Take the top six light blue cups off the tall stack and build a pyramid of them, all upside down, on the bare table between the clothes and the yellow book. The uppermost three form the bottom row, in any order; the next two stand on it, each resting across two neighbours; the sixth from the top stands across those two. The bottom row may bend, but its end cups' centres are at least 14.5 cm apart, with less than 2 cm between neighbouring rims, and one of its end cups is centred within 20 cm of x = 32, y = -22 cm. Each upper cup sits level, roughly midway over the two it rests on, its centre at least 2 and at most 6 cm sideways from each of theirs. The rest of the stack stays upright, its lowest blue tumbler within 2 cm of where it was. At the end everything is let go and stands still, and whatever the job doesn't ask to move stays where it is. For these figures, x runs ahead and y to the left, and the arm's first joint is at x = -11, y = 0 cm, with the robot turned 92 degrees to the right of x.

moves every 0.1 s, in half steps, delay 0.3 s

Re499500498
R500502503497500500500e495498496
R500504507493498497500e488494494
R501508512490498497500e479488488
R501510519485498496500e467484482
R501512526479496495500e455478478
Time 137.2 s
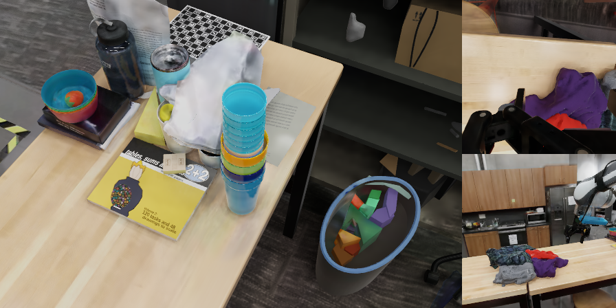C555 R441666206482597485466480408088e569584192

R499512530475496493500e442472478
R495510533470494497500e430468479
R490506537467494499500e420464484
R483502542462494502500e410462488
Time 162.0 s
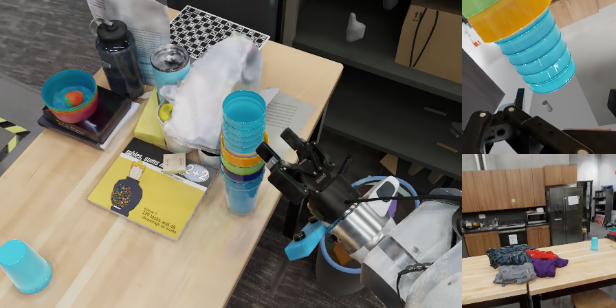C555 R516650368430470565448459425088e544585242

R502472520549500482500
R500472517554500479500
R502474516558500478500
R501476512546500485500
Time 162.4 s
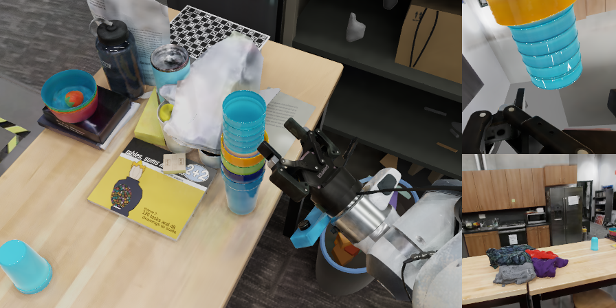C555 R517650370427466559445477420088e547589247

R499478508533500491500
R498476504524500495500
R497474502519500496500
R497472500518500497500
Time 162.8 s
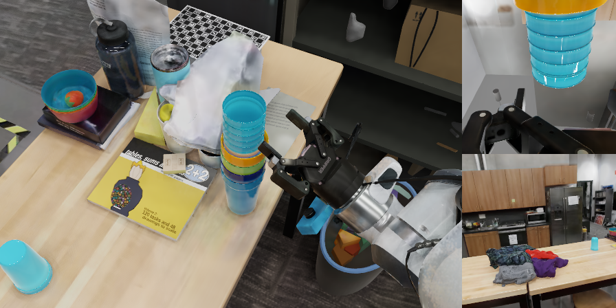C555 R517650372425463554444492417088e550592251

R499470498516500498500
R499476498512500499500
R500486500507500500500
R500494500
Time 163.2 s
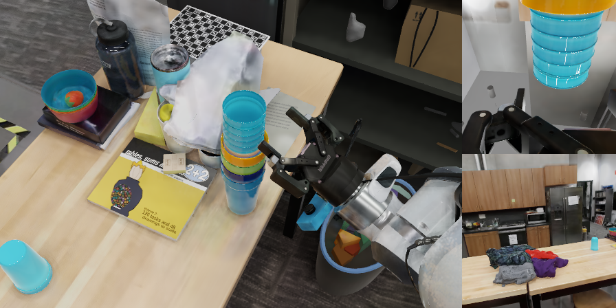C555 R517648372424461552444497417088e550593252

hold
hold
hold
hold
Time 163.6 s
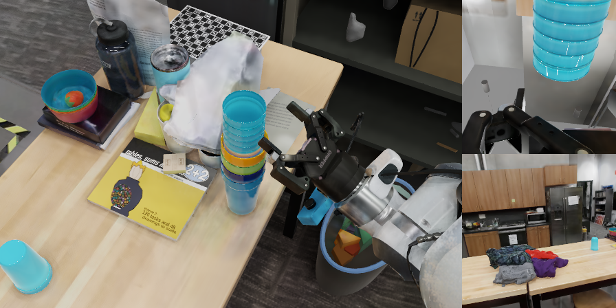C555 R517647372424460551444500417088e550593252

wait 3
R478498514
R457496526
R438496540
R430498553
R444500552
R459500546498506501500
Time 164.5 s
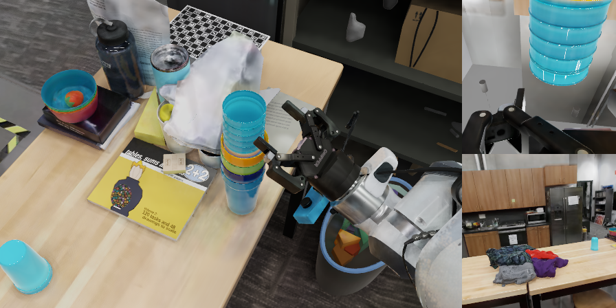C555 R512646373423459549447500416088e549593253

R483502534498508501500
R500502527498508501500
R506502523497510502500
R507500520497510502500
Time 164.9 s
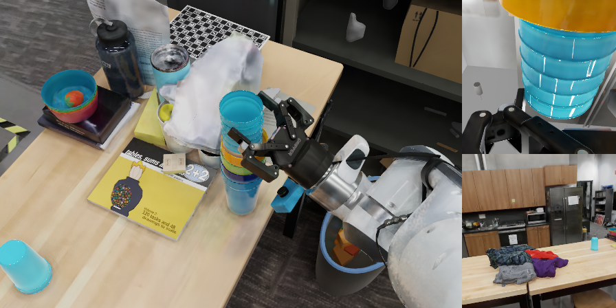C555 R503646377422459547448501415088e547595255

R506500518497508502500
R504500516497508502500
R502500513498506501500
R501500509
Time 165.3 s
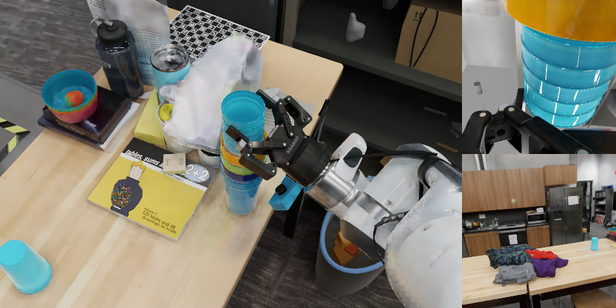C555 R504646379422459548447501415088e547595256

R502500503498502501465
R506500501498502501465
R504498499500500500467
R503498498500500500478
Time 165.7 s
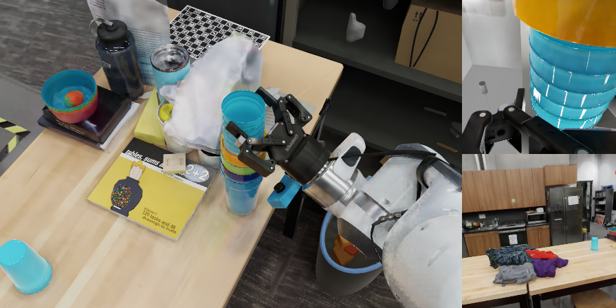C555 R504646380424459551445500417080e547595256

R502498496500500500478
R502498496500500500478
R502478496
R500456497
R499416496
R499384496
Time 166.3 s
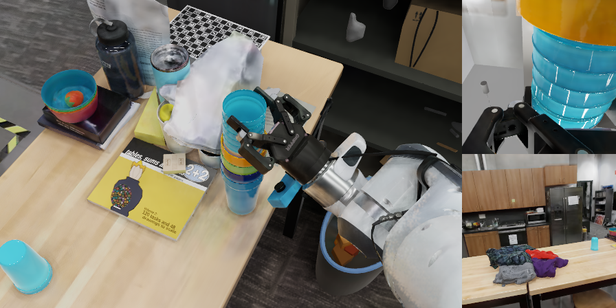C555 R504646381424459551444500417074e547595256

R498366494
R499360491495498496490
R497386490493498497490
R499414488494498499490
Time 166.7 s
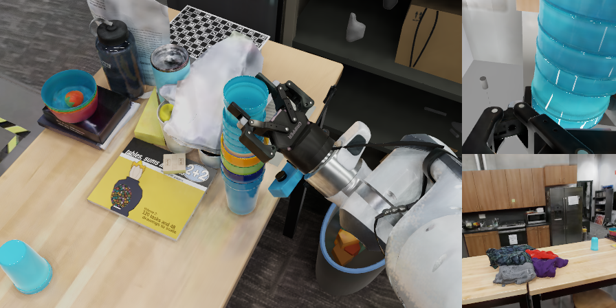C555 R505634381425457550444501417074e545591252

R499452488493500500490
R501480492494500502490
R500496493494500502490
R500500490
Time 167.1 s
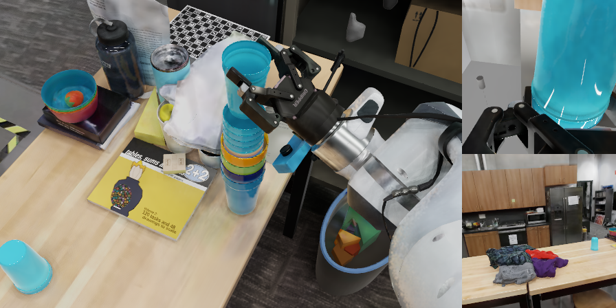C555 R504618381424459550444502417074e541586246

R499500491
R499498491
R500496493
R500494493
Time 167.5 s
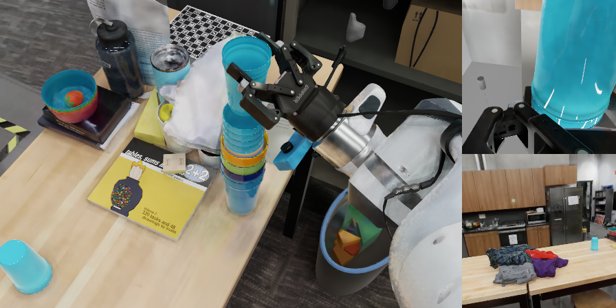C555 R504618381424459551444501417074e541585245

R500494493
R501496494
hold
hold
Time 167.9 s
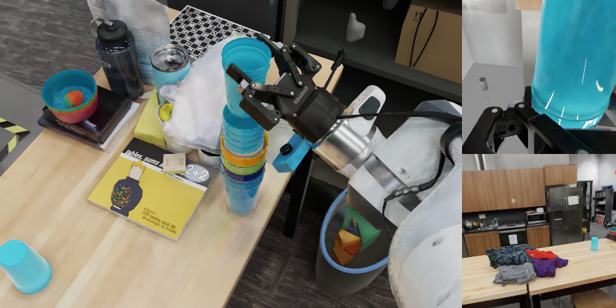C555 R504618380424459551445500417074e540585244

hold
hold
hold
hold
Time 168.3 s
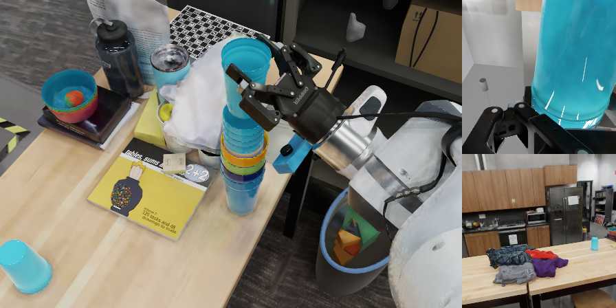C555 R504618380424460551444499417074e540584243

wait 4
R484500494487500507490
R470498485475500513490
R446502470464500518490
R427502454457500519490
R419510442452500519490
R420514437452500519490
R423524434452500519490
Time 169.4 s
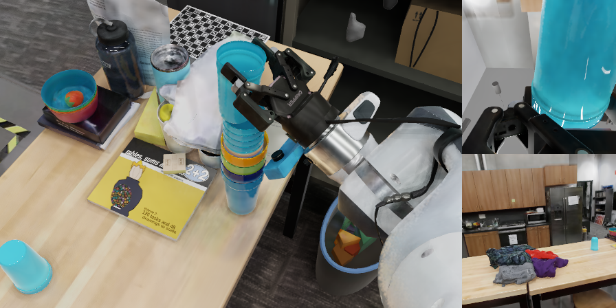C555 R498618378428461558446479419074e535581238

R429530435452500519490
R431538439452500519490
R435540441454500521490
R436544442455500520490
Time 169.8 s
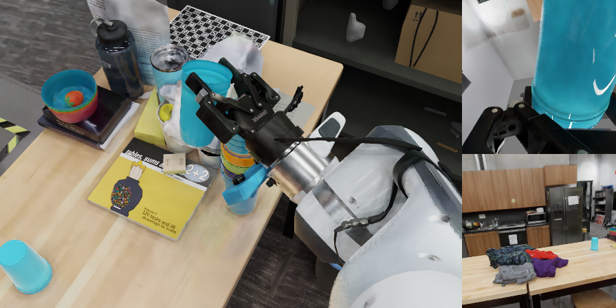C555 R488621372431467565449458425074e529577230

R438546444455500520490
R438548448455500520490
R439550450455500520490
R441552452455500520490
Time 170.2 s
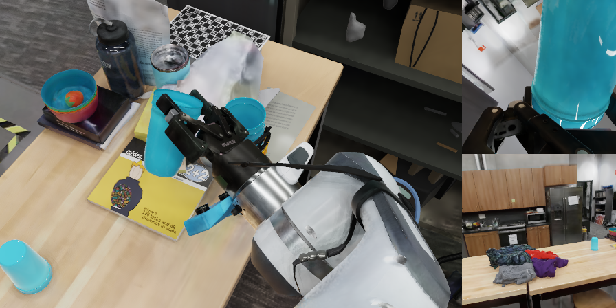C555 R478628364435476572455436438074e523574222

R442552453454500521490
R443554455454500521490
R444556456456500521490
R445558458456500521490
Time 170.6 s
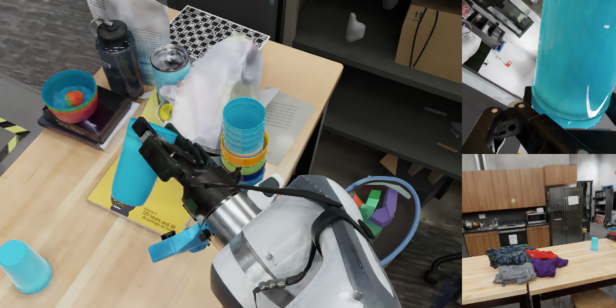C555 R468638357437488577464417458074e519573216

R446560460456500521490
R448562461456500521490
R447562464455500523490
R448564466455500523490
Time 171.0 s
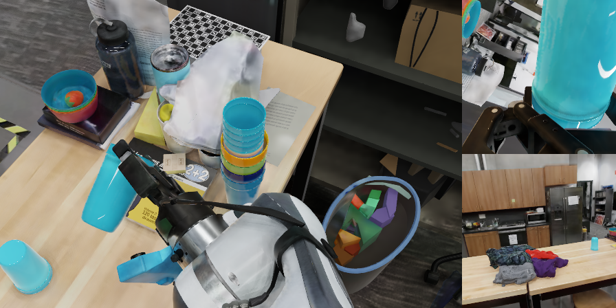C555 R460647351438499578474406479074e517573213

R448568469454500521490
R446572472454500521490
R445574475455500523490
R446576480455500523490
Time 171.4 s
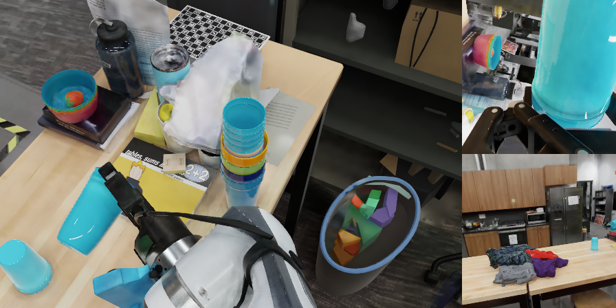C555 R453657345437510577485401501074e516573214

R444578484455500523490
R443578486453500524490
R443578489453500524490
R443580489452500522490
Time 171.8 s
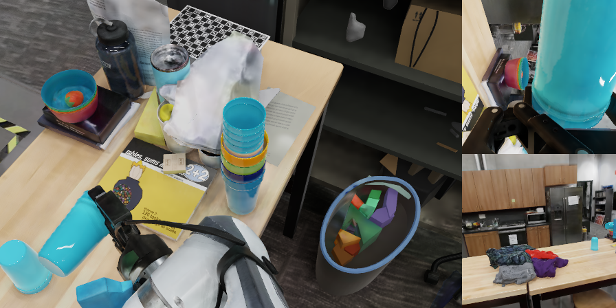C555 R446668340436520574496403524074e515574217

R441582490452500522490
R441582490452500522490
R441584490452498522490
R443586492452498522490
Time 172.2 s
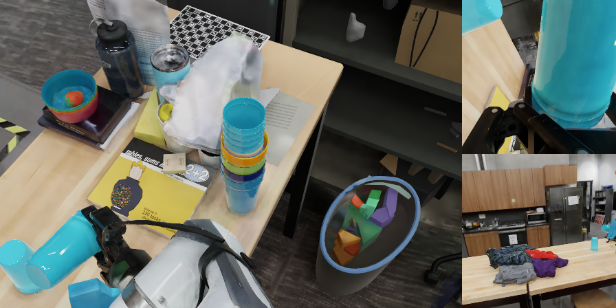C555 R441677337434528569506410543074e516575224

R443588492454496521490
R444588494455496523490
R442590495453496524490
R443590496453496524490
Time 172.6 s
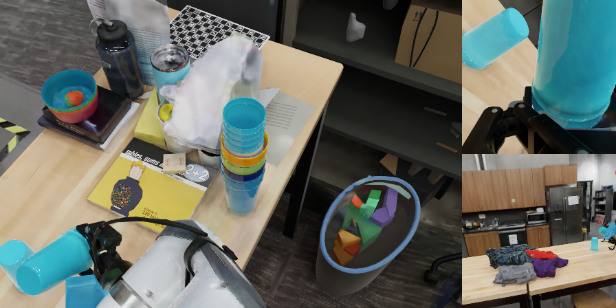C555 R435689333431536563517424562074e516579233

R444590498452496522490
R448588500452496522490
R451586503453496524490
R456578507453496524490
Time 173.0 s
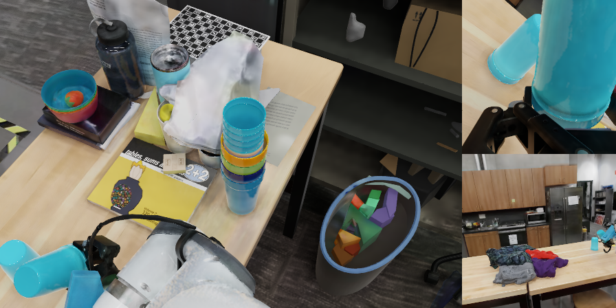C555 R429701330426541554525442578074e517584244

R460570509453498524490
R465560513453498524490
R468552513454500525490
R471544514454500525490
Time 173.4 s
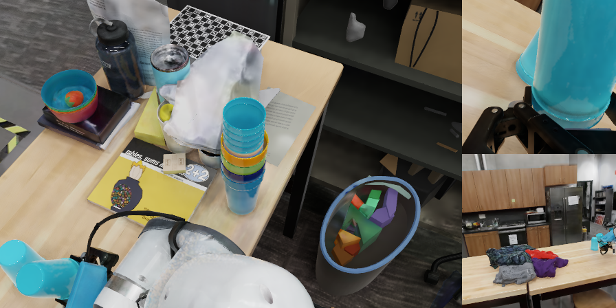C555 R423714329421544542529468590074e520593257

R475540513453500527490
R478534514467500519490
R479528515479500512490e515548538
R479524512490498507490
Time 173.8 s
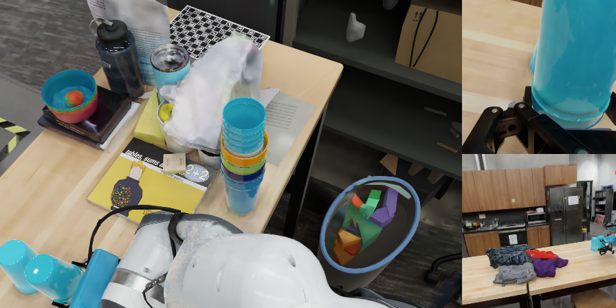C555 R421720329416543532532493594074e524601265

R479520508495498503490
R481516508
R485516506
R485520506
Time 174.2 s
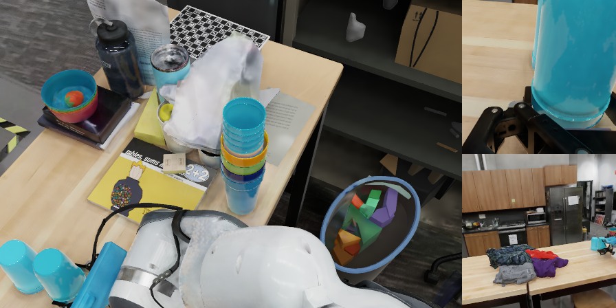C555 R420723330415542530533500594074e526606268

R487520507
R487520507
R489520508
R490516507
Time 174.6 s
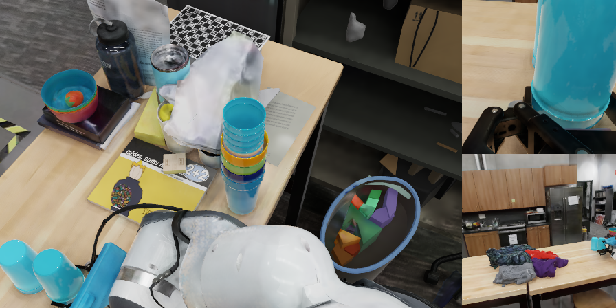C555 R419725330414542530534501594074e526607269

R490514507
R490510507
R487508507504496499490
R487508507504494499490
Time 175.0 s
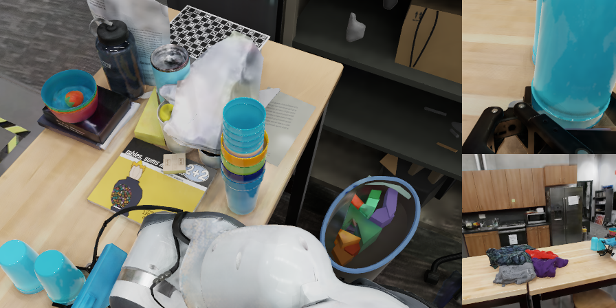C555 R419726330414542530534502594074e526608270

R489508505504494499490
R491508504
R495508503
R497504502
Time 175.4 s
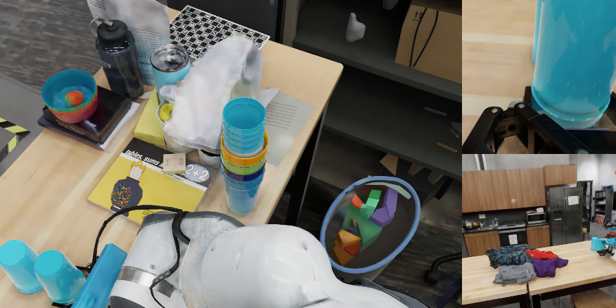C555 R419726330414542529533501594074e525609270

hold
hold
hold
hold
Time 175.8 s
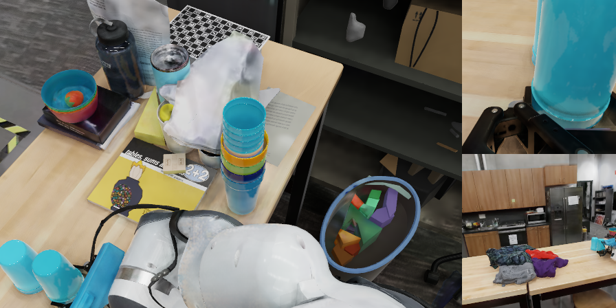C555 R418727331414542529532500595074e525610271

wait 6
R500502497498500501514
R500502497498500501514
R500502497498500501514
R502500499498502501507
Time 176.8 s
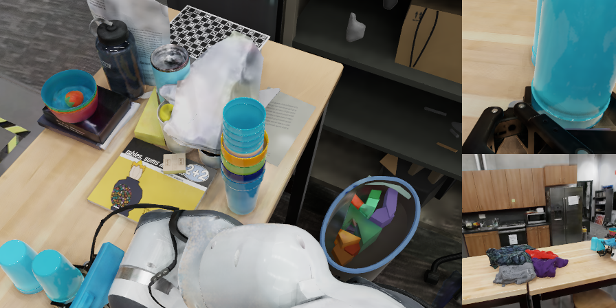C555 R418727331414542529531500595074e525610271

R506488498
R510478497
R532464489
R553450484
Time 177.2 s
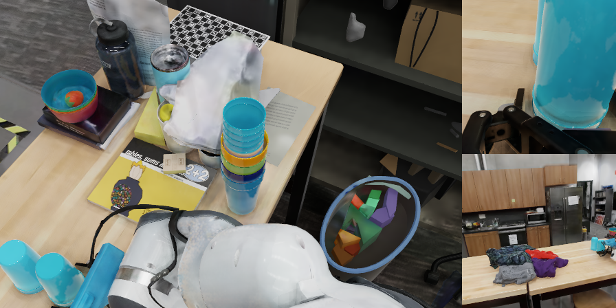C555 R418728330414542528531500595088e526610271

R572442477
R583436472
R588434471515500494500
R586432473529498489500
